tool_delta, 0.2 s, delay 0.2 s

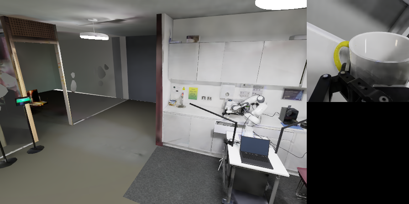R 1316 1103 2598, -3 98 21, -99 -1 -11, 83. Camera 1160, 0 30 95, 100 0 0

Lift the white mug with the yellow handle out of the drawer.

R444470502501503497460
